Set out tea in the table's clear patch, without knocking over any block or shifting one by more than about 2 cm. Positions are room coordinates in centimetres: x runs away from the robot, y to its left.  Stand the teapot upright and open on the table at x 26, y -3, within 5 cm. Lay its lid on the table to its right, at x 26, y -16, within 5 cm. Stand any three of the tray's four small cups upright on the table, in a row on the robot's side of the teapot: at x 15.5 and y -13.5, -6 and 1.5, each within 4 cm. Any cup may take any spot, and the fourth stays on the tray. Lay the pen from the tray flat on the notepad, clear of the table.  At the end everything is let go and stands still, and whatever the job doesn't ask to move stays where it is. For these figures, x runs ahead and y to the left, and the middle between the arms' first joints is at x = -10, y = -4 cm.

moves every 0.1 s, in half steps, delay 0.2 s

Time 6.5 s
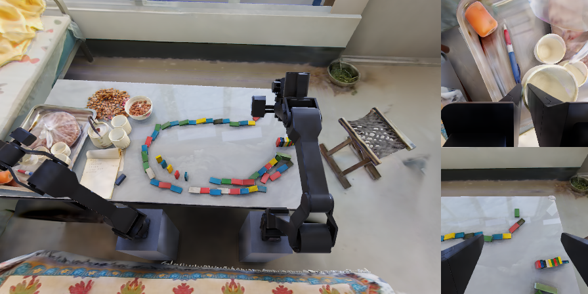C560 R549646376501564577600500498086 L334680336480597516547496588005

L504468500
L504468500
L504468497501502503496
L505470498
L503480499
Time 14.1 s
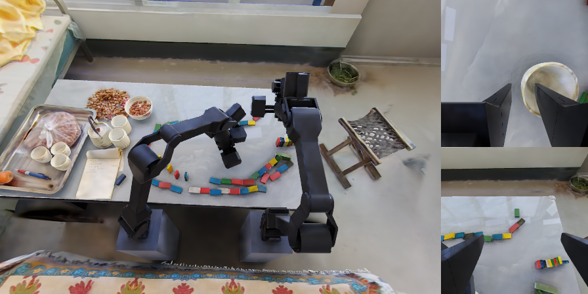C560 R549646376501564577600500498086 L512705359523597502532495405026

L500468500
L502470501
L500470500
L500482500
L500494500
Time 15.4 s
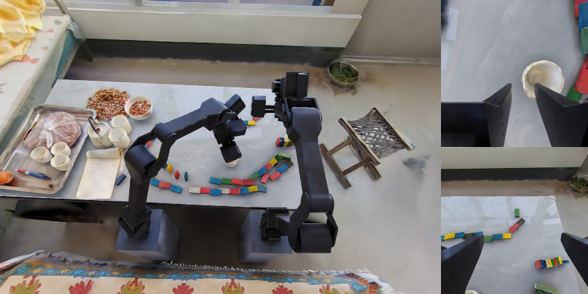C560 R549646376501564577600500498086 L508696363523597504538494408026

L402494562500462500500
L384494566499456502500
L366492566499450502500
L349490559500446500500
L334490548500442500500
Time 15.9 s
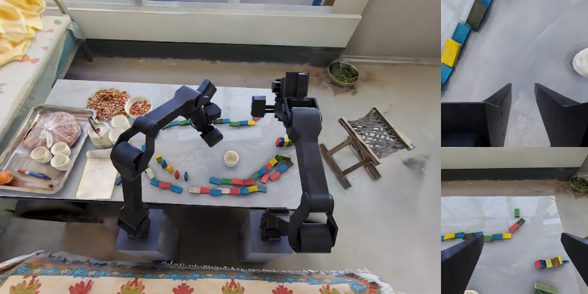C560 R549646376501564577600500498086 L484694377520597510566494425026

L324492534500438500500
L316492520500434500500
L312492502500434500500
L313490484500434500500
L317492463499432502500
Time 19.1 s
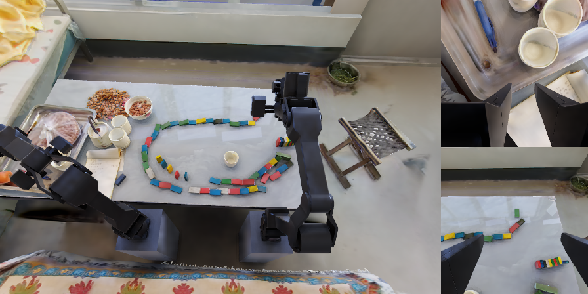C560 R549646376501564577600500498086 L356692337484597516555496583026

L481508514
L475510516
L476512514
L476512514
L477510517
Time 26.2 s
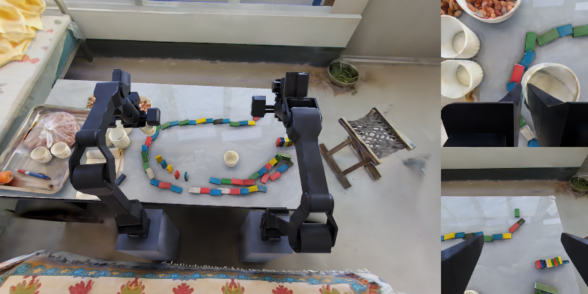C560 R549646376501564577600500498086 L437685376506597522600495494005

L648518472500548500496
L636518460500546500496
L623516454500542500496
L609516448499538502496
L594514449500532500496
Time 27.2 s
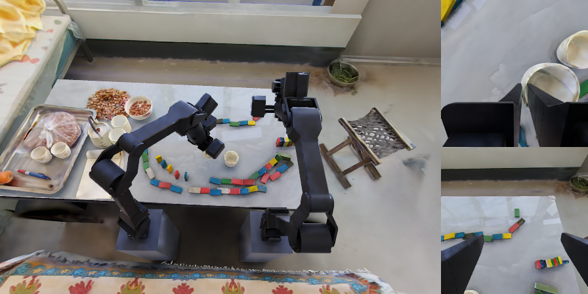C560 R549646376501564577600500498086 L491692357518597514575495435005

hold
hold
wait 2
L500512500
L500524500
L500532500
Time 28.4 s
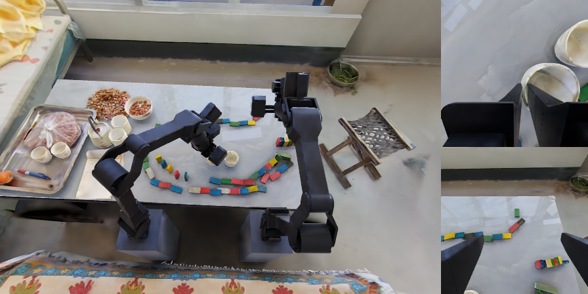C560 R549646376501564577600500498086 L491701356518597514575495434005

L500520500
L500514500
L500510500
L500506500500500500522
L500502500500500500522
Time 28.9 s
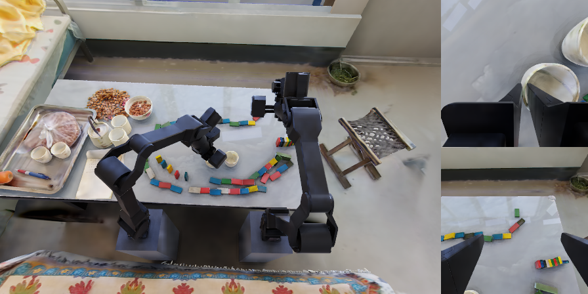C560 R549646376501564577600500498086 L491705356518597514575495434005

L498502499499500502518
hold
hold
hold
hold
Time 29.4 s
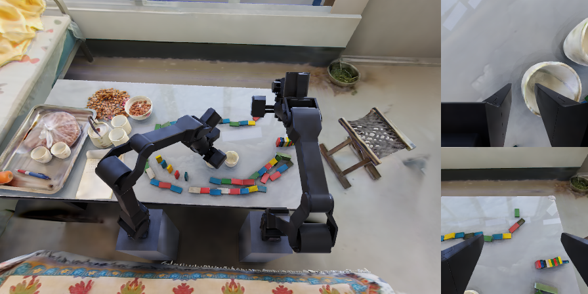C560 R549646376501564577600500498086 L491705356518597514575496434026

hold
L500488500
L500476500
L502470501
L500470500
L500470500
L500470500
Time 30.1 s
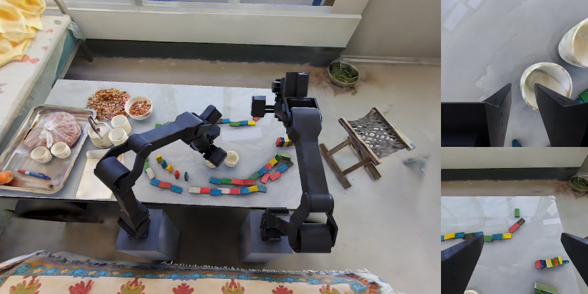C560 R549646376501564577600500498086 L491700357518597514575496434026

L500480500
L500492500
hold
hold
hold
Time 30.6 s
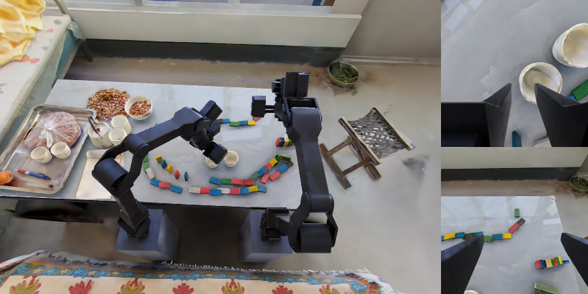C560 R549646376501564577600500498086 L491696357518597514575495434026

L495500504
L482500513500494500500
L465496526500486500500
L446496541500478500500
L427494549500472500500
L408492555500466500500
L390490556500462500500
L374490554501456498500
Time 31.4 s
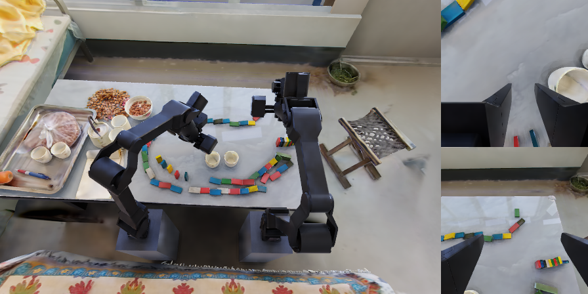C560 R549646376501564577600500498086 L476695367515597517587496451026

L360488547501452498500
L346488536500450500500
L336488524500448500500
L331488508500446500500
L327488492500444500500
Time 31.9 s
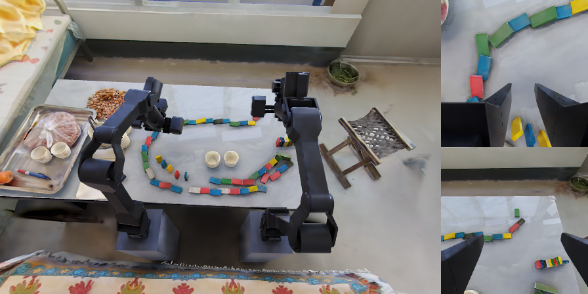C560 R549646376501564577600500498086 L436692378505597522600495496026

L327486474500446500500
L333488459500446500500
L343488446500446500500
L355488432500448500500
L367486422500452500500
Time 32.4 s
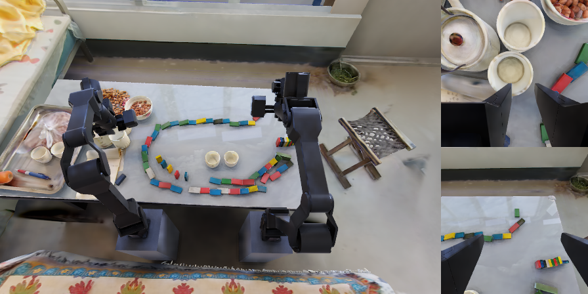C560 R549646376501564577600500498086 L398690371496597522592495539026

L381488417500454500500
L399490417500458500500
L418492421500464500500
L434492429502470501500
L449494443500476500500
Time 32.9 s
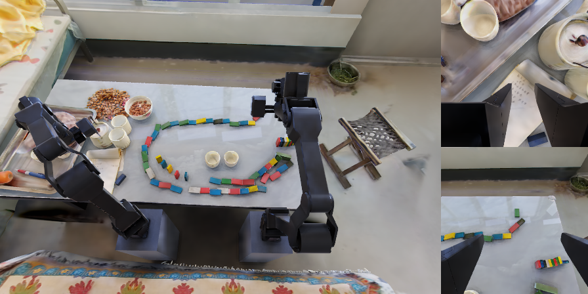C560 R549646376501564577600500498086 L369687351488597519570495571026

L465496456500482500500
L480498473500490500500
L492502489
hold
hold
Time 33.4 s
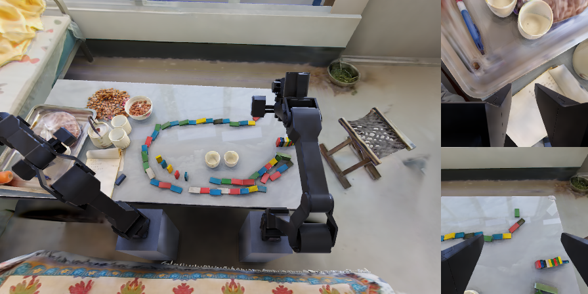C560 R549646376501564577600500498086 L361686341485597517560495580026

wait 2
L492504507
L483508514
L479512518
L479512518
L478510515
L478510515
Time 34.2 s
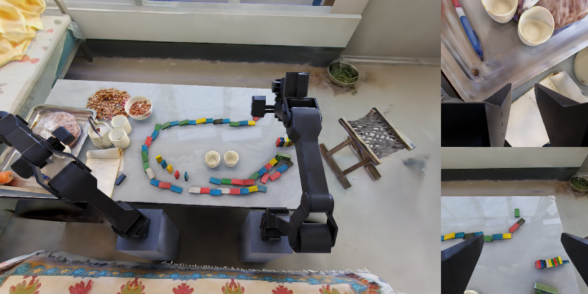C560 R549646376501564577600500498086 L358688344485597517560495580026

L485508510
L487508511
L481510514
L480512516
L479512518
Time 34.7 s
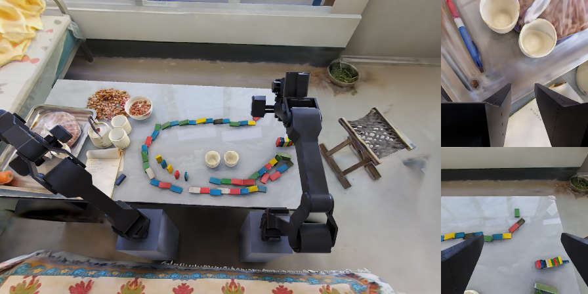C560 R549646376501564577600500498086 L353691347485597517560495580026

L477510517
L477512517
L488508509
L488508509
L482510513
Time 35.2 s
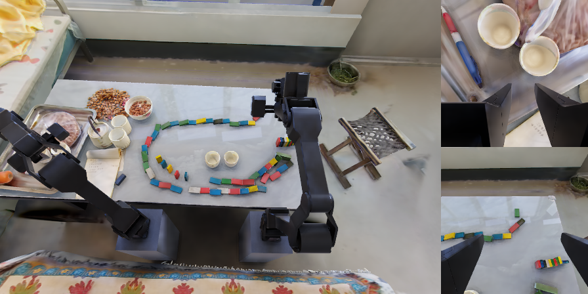C560 R549646376501564577600500498086 L348693351485597517561495579026

L477512517
L477512517
L480512516
L478512515
L485506510
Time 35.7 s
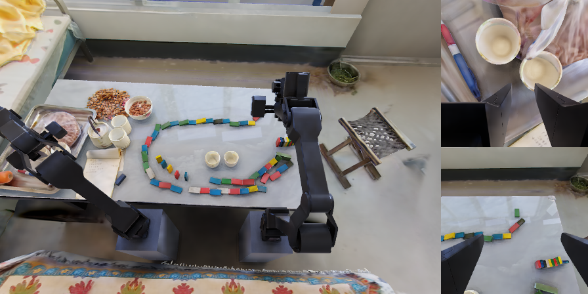C560 R549646376501564577600500498086 L343696355485597517561495579026

L495514504
L500524500
L501532498
L500532500
L500524500
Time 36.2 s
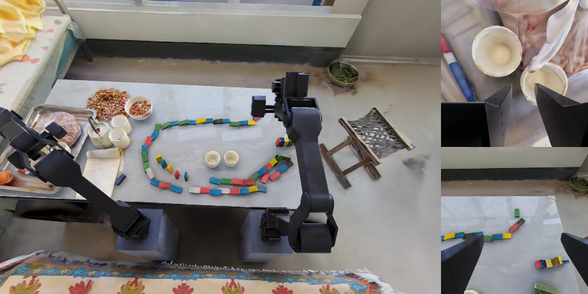C560 R549646376501564577600500498086 L342701356485597517561495579026

L501518498
L501512498
L500508500500500500474
L502502501500500500474
L501502498500500500489
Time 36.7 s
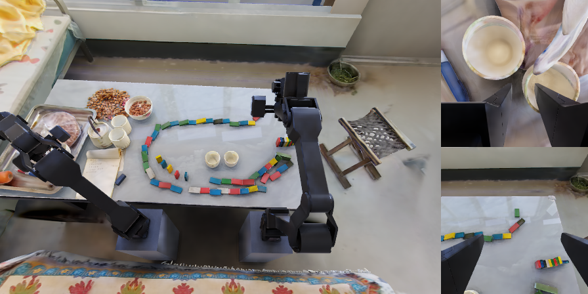C560 R549646376501564577600500498086 L342705356485597517561495579011

hold
hold
hold
L510496494
L517488489
L517486489
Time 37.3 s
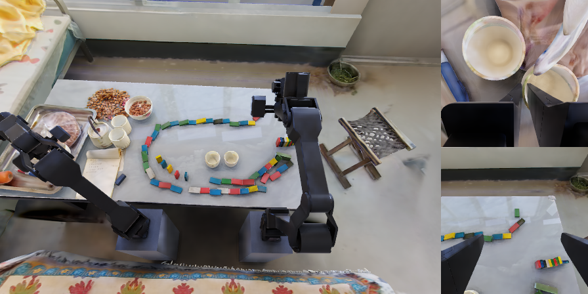C560 R549646376501564577600500498086 L342705356485597517560495579004

L514480492
L515478490
L515474490
L515474490
L515474490
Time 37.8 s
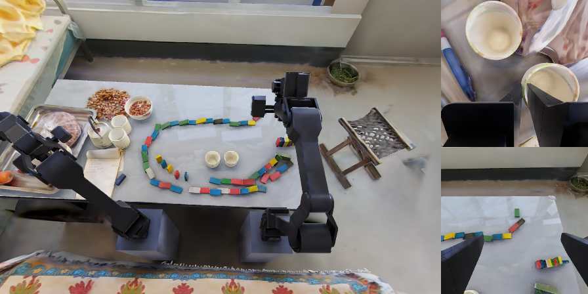C560 R549646376501564577600500498086 L346700353486598517561495579004

L515476490
L508482493
L508482493
L512478491
L515474490
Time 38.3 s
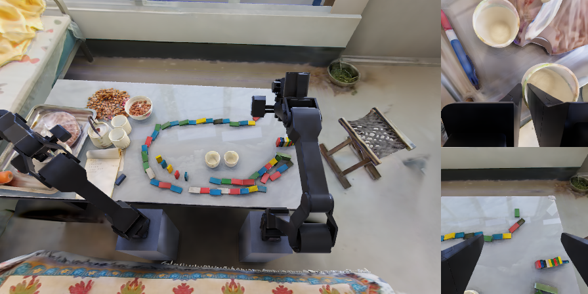C560 R549646376501564577600500498086 L350695351486598517561495579004

L515474490
L516476488
L513474489
L508482493
L510482494
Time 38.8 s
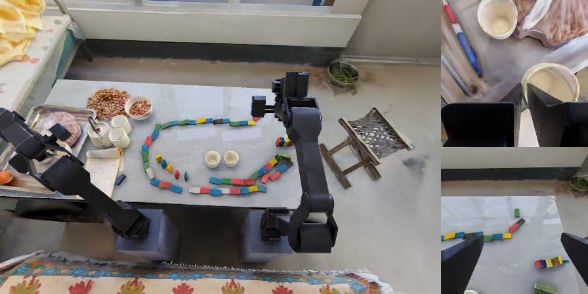C560 R549646376501564577600500498086 L353689348486598517561495579004

L512478491
L513474489
L515474490
L515474490
L516474488
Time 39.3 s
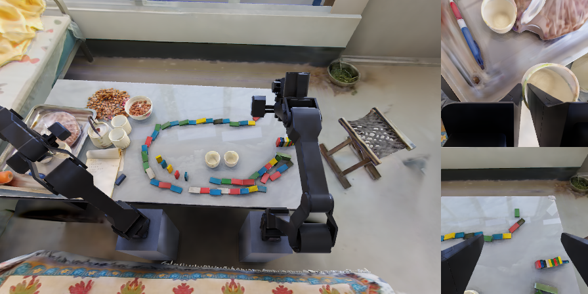C560 R549646376501564577600500498086 L356685346486598517560495579004

L508482493
L508480493
L511478492
L515472490
L515474490
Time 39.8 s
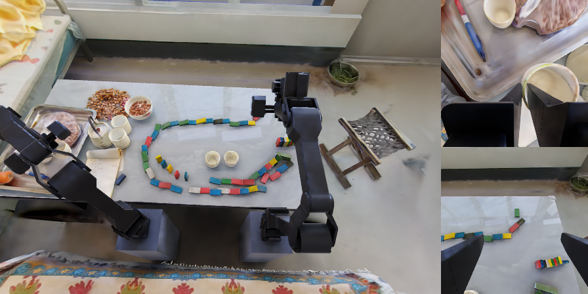C560 R549646376501564577600500498086 L360680344486598517560495580004

L515474490
L515474490
L508482493
L502490496
L500496500
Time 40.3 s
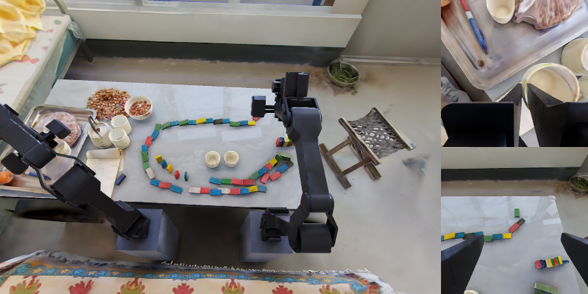C560 R549646376501564577600500498086 L363674341485597517560495580004

hold
hold
L497496501
hold
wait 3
L504500505500502500496
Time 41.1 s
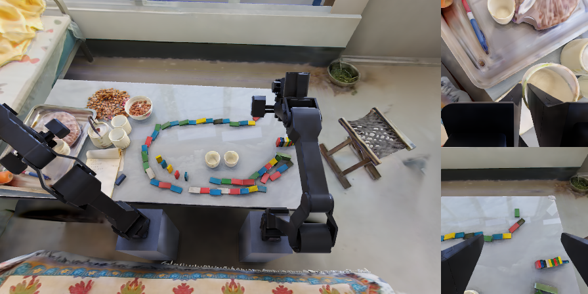C560 R549646376501564577600500498086 L363674341485597517561495579004

L515504518500508500496
L533508536500516500496
L551512553500524500496
L569514565500532500496
L588516573500538500496
L606518577500544500496
L622520574500548500496
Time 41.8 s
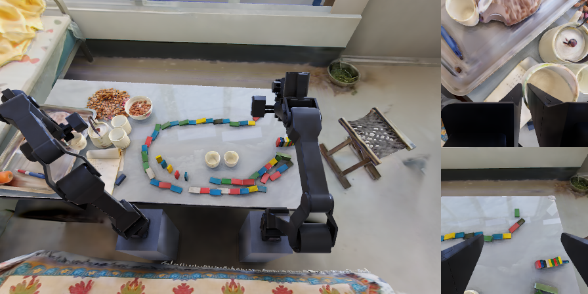C560 R549646376501564577600500498086 L380677357490597520579496561004

L637524566500552500496
L648526554500554500496
L658526541500556500496
L662524525500556500496
L662524509500556500496
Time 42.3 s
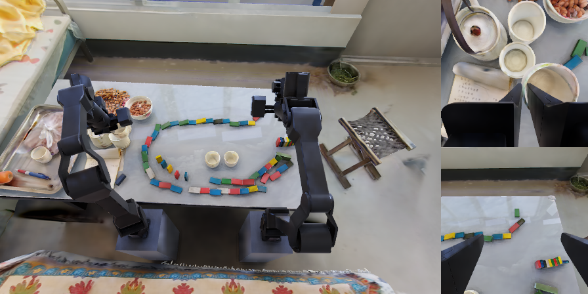C560 R549646376501564577600500498086 L412682370499597523597496523004

L657524493500554500496
L647524478501552498496
L636524465500550500496
L621522459500546500496
L605520455500542500496
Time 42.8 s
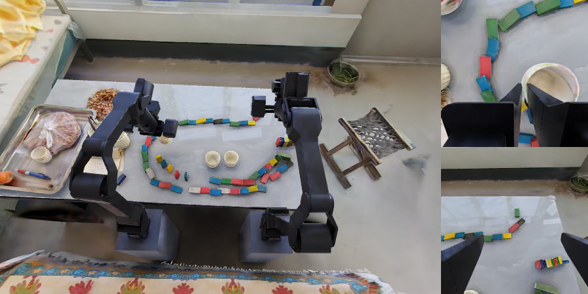C560 R549646376501564577600500498086 L451688367510597520597495476004

L584516455500534500496
L565514460500528500496
L546510470500520500496
L527506483500512500496
L511502492
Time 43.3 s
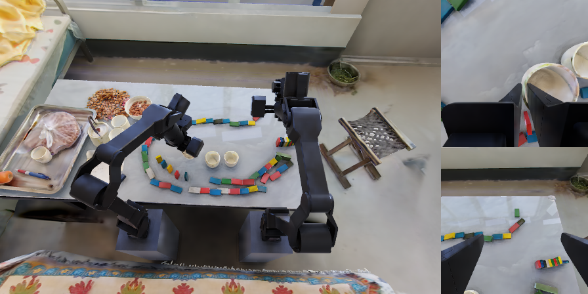C560 R549646376501564577600500498086 L472692357515597517586495449004

hold
hold
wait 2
L500512500
L500524500
L499530502
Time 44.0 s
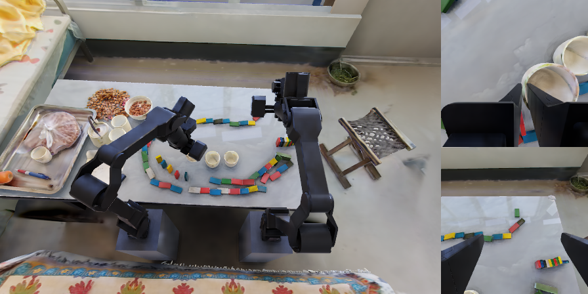C560 R549646376501564577600500498086 L472693356516597517585495448004

L500530500
L500530500
L500530500
L500528500
L500526500
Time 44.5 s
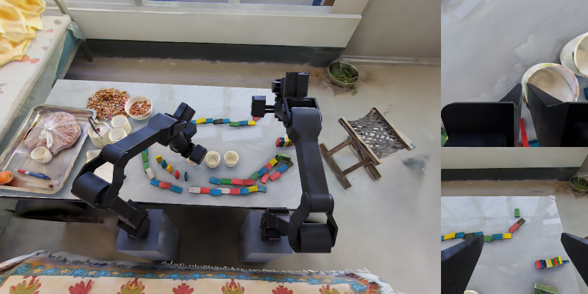C560 R549646376501564577600500498086 L472700356516597517585495448004

L500520500
L500516500
L500512500
L500506500500500500522
L500502500500500500522
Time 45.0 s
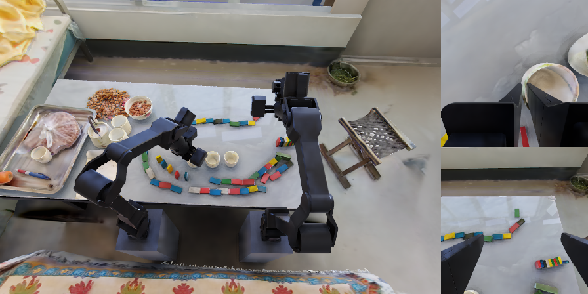C560 R549646376501564577600500498086 L472705356516597517585495448004

L498502499500500500518
hold
hold
hold
hold
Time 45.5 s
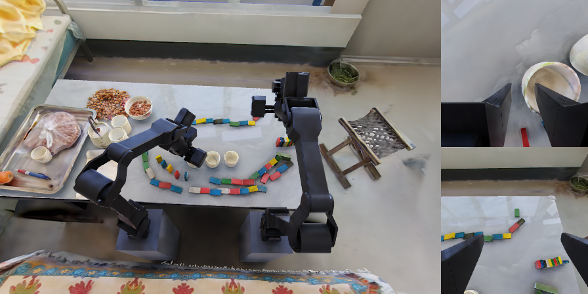C560 R549646376501564577600500498086 L472705356516597517585495448026

hold
L502488501
L500476500
L500470500
L500470500
L500470500
L500468500
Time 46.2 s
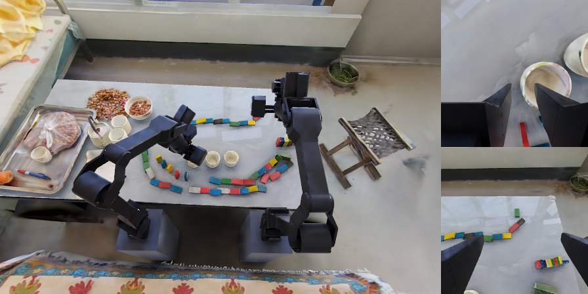C560 R549646376501564577600500498086 L472700356516597517585495448026

L500482500
L500494500
hold
hold
hold
